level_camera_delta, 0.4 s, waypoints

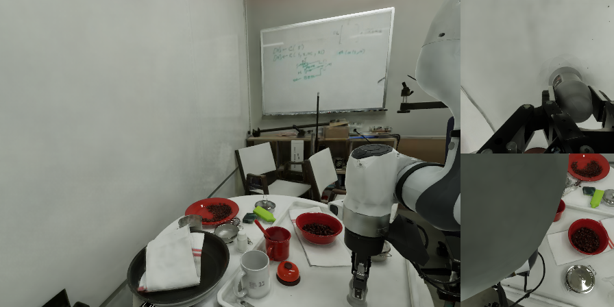R 277 463 436, 0 100 0, -51 0 -86, 36. Camera 546, -2 25 97, 100 6 0

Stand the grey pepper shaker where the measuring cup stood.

R592508574499499500464
